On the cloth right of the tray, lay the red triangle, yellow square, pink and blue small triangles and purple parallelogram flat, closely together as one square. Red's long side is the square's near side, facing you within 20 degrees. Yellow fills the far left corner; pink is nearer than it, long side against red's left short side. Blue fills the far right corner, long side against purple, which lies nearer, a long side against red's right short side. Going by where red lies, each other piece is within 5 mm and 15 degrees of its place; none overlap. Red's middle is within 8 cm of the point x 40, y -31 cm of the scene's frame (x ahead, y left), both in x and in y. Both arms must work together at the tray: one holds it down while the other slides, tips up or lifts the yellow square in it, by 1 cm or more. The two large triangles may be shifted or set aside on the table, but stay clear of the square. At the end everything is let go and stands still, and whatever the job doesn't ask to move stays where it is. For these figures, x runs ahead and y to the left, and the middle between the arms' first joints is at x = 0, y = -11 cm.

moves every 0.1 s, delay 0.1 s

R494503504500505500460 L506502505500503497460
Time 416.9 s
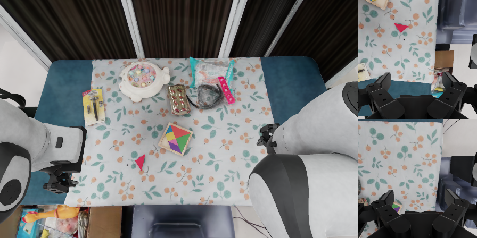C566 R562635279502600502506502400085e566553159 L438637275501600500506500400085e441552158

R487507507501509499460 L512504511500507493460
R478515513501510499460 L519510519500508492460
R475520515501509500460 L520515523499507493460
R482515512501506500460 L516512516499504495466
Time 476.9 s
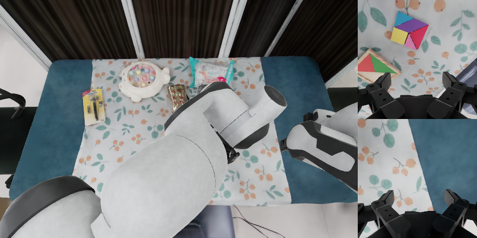C566 R612683297499600500597500475085e574547214 L536684299467593485544501410085e480570235

L500498499
hold
hold
hold
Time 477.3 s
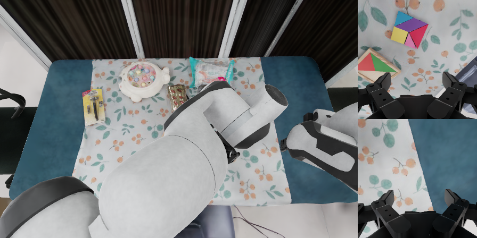C566 R612683297499600500597500475085e574547214 L536683299467593485544501410085e480569234

hold
hold
hold
hold
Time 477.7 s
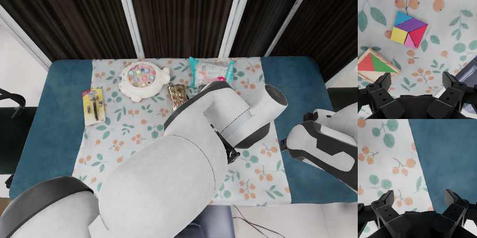C566 R612683297499600500597500475085e574547214 L536683299468593484544500410085e480569234

hold
hold
hold
hold
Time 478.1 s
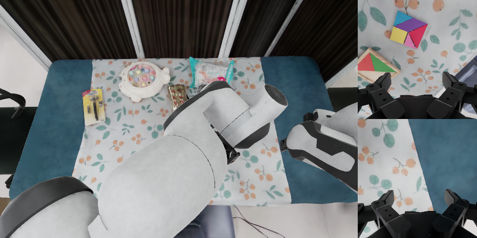C566 R612683297499600500597500475085e574547214 L536683299468593484544500410085e479569234

hold
hold
hold
hold
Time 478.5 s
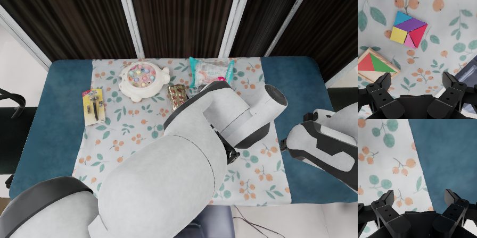C566 R612683297499600500597500475085e574547214 L536683299468593484544500410085e479569234

done
